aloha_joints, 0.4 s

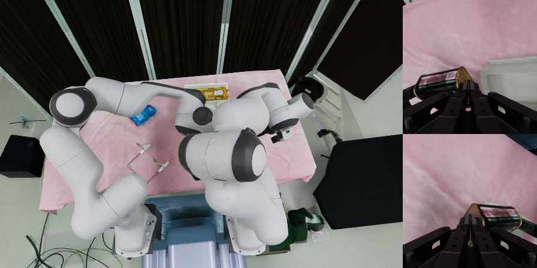R joints 97 36 -115 -157 60 110 47, 341 -296 160, 4 40 -92, -42 84 35, 1. L joints 40 56 -85 -141 86 139 38, 323 -171 158, 16 -37 -91, 16 92 -35, 1. Camera -161 -29 1145, 47 -2 -88, -2 -100 1
[0.704, 0.973, -1.490, -2.461, 1.503, 2.424, 0.662, 0.02, 1.698, 0.636, -2.010, -2.734, 1.054, 1.928, 0.821, 0.02]

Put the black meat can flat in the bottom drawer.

[0.898, 1.019, -1.541, -2.547, 1.473, 2.436, 0.824, 0.00, 1.863, 0.722, -2.006, -2.770, 1.172, 1.893, 0.943, 0.00]
